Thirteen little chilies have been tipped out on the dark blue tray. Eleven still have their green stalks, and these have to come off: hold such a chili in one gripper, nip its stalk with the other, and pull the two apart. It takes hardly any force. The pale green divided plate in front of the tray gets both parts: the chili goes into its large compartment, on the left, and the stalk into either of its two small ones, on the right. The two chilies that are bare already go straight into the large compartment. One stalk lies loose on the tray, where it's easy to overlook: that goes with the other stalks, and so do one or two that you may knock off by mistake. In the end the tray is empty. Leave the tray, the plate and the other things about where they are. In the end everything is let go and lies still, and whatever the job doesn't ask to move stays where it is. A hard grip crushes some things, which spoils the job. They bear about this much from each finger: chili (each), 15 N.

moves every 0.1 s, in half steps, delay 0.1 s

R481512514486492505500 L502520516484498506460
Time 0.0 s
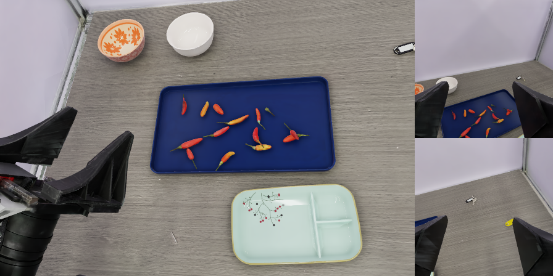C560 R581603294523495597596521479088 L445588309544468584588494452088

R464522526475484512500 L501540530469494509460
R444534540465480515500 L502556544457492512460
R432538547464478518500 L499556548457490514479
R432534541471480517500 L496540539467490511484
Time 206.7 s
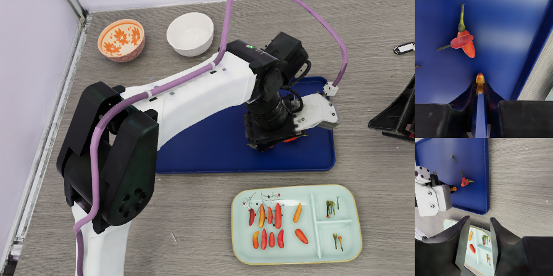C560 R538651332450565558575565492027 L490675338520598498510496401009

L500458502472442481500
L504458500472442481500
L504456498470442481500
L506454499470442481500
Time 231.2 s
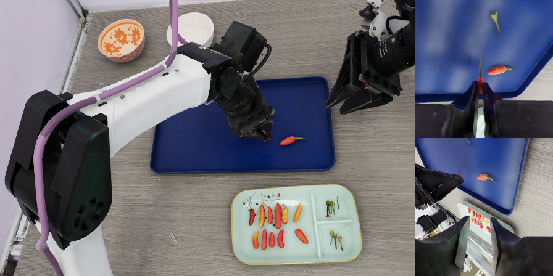C560 R518652343436576510576565493027 L490669342529593521590466527006

R414520522 L503458526532532459500
R418520528 L502460524530532461500
R423516530502506500500 L500462520531530463500
R440512524 L504460520527524471500
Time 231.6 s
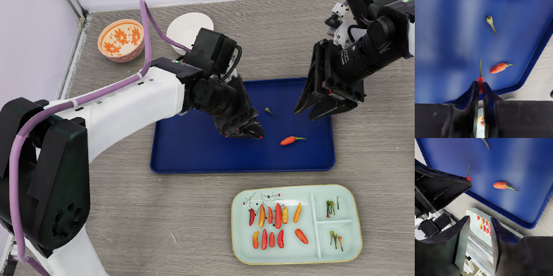C560 R507654343436576509576564492027 L487669343542588523587454517006

R450510523 L508458519528522473500
R458510522 L510458519526520475500
R456510522 L506462516524520476500
R458512518 L502464516522516478500
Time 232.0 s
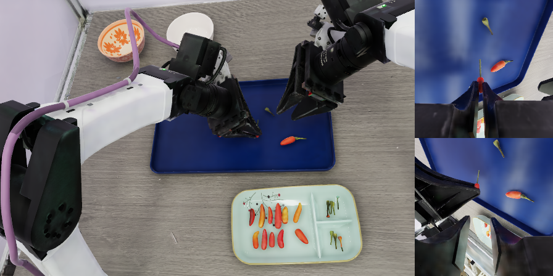C560 R500655345436576510576565491027 L486668344552582524583445508006

R461512516 L503464514520516480500
R467510515 L505462514520514482500
R470510517 L507462513521514484500
R471510517 L505464512521512484500
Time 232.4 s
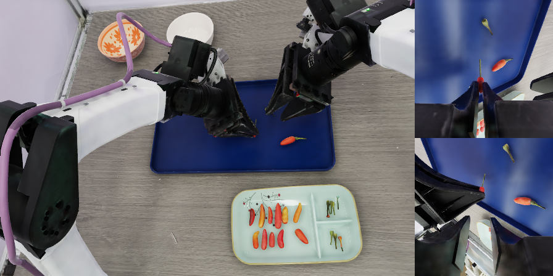C560 R496656345436577510576564491027 L485668344557579524580441505006

R469510515 L503464512521512484500
R473510515 L503464512519512486500
R479508512 L505464514519510486500
R485508513 L507464511519510488500
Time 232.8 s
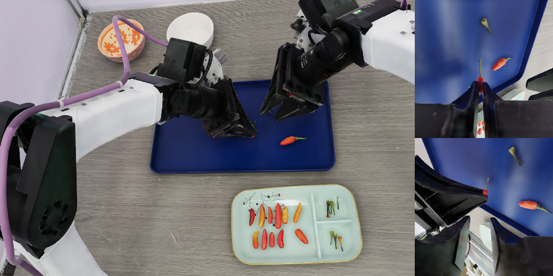C560 R493656345436577510576564491027 L485668344559577523579439502006

R487506513 L507464511517508488500
R487506513 L507466511517508490500
R487506513 L505468512515506492500
R491508509 L505478510512504495500
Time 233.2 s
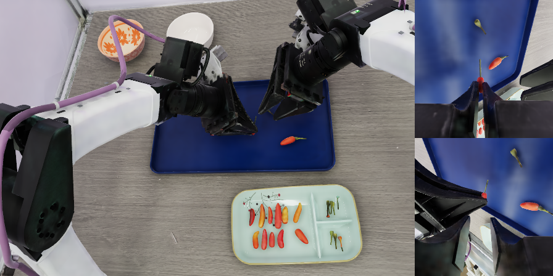C560 R492656347436576511576564491027 L485665345563573526577436497006

R494506505 L502492504
R498502502
L498508496
L498506496
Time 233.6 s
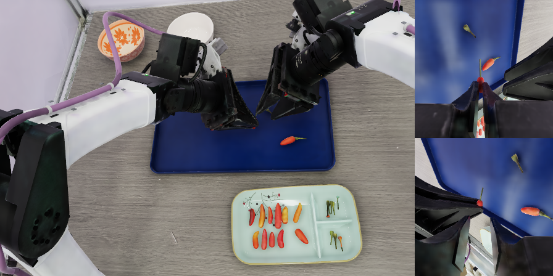C560 R492657347437577511576564491027 L486663346564572528576435493006

L498506498
hold
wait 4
R497508512
R496514524
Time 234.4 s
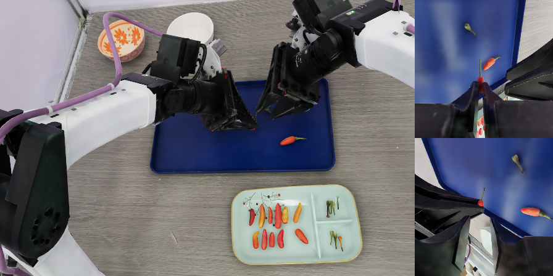C560 R492657347437576512576564491027 L486664346564572527576435494006

R495522535
R499528534
R506522520
R500520502
